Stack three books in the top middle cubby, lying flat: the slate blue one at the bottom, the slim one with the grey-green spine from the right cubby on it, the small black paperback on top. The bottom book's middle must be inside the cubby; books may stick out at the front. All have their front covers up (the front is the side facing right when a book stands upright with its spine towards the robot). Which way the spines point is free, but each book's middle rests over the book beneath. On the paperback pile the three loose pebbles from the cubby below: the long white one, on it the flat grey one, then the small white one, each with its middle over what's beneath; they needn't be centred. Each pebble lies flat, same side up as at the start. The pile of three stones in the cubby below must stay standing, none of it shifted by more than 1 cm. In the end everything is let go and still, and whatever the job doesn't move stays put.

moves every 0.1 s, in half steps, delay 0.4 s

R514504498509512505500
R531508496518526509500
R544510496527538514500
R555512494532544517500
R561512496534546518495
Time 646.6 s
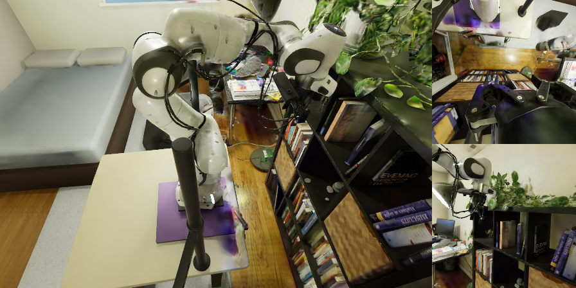C546 R574636416490599513483485597088e466558375

R563508500532548517495
R564504502532548517494
R564502502532548517500
R563500500532546517500
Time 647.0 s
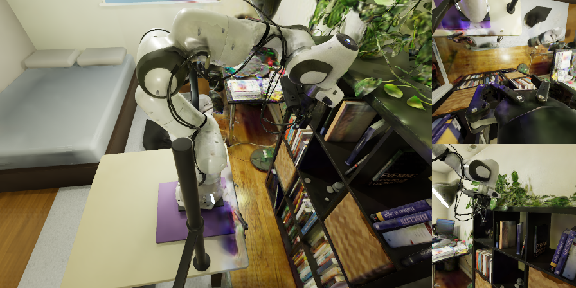C546 R579638414487596527499473596088e470557375

R564500499532546517500
R565500497532546517500
R567500498532546517500
R566502496531546519494
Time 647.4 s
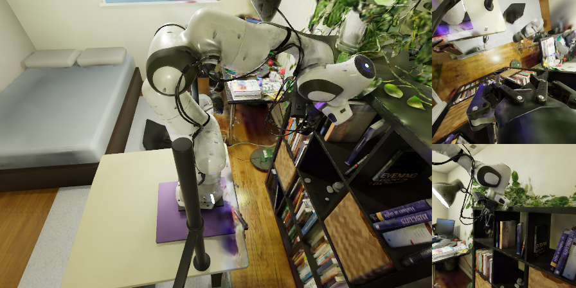C546 R586641413488589545523459588082e477555375

R566502496531546519494
R566502496531548519493
R568502494532548517500
R566502493532546517500
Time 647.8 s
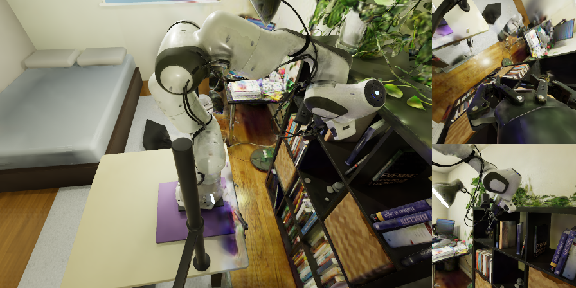C546 R593642413492580559542449575082e483554375

R565504492532546517500
R565504492534546518500
R562506492533546520500
R560508491531546519494
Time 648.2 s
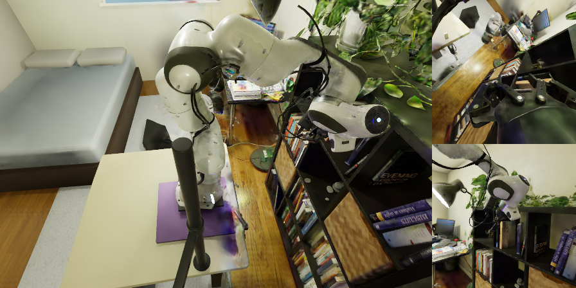C546 R602643412502568573564443552075e490553375

R559508489531546519494
R557508491532546517493
R556508490534548518500
R557508488534548518500
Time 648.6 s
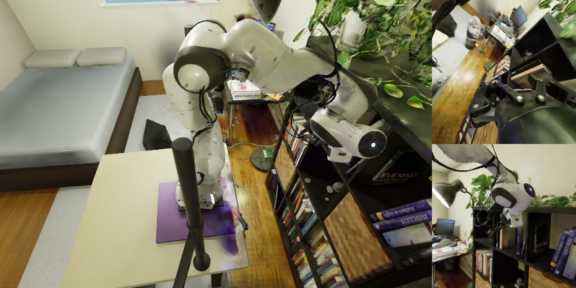C546 R610644411512557581576442530075e495553375

R555508487533546520500
R555508487531546519500
R555508487531546519500
R556508490534546518494
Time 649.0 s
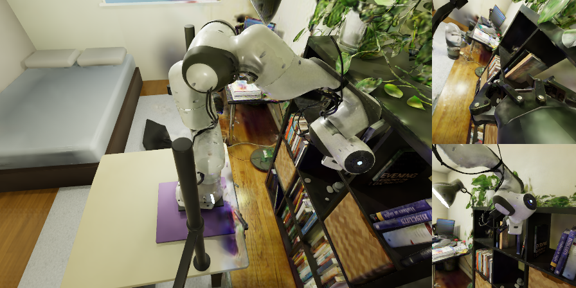C546 R620646410529544585585447499067e501553375

R555510491534544518494
R555512494533544520493
R556512493533544520500
R556512493533544520500
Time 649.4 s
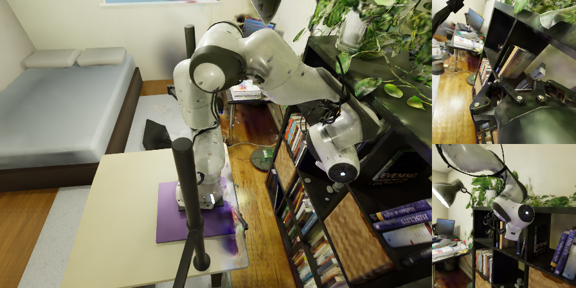C546 R628648407545534582585456471067e505554375

R555510494531544519500
R554512496531544519500
R551512496531542519500
R537508498525530514500
